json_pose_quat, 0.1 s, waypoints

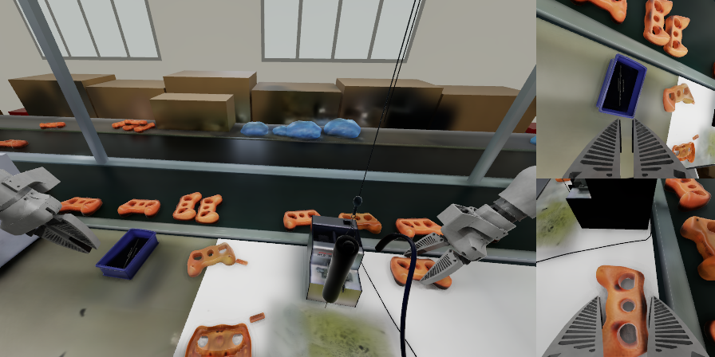R 269 -406 25, 1 52 -86, 99 -9 -4, 81. L 256 477 139, 10 -41 -91, 12 -90 42, 19. Base. Camera -117 27 579, 84 -1 -54, -1 -100 0
{"right": {"position": [0.269, -0.406, 0.025], "rotation": [0.196, -0.715, -0.645, -0.184], "gripper": 0.081}, "left": {"position": [0.256, 0.477, 0.139], "rotation": [0.212, 0.974, 0.071, 0.038], "gripper": 0.019}, "base": [0.000, 0.000, 0.000]}

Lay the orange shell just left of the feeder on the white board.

{"right": {"position": [0.268, -0.408, 0.039], "rotation": [0.193, -0.717, -0.644, -0.184], "gripper": 0.082}, "left": {"position": [0.256, 0.477, 0.138], "rotation": [0.208, 0.975, 0.072, 0.035], "gripper": 0.021}, "base": [0.000, 0.000, 0.001]}
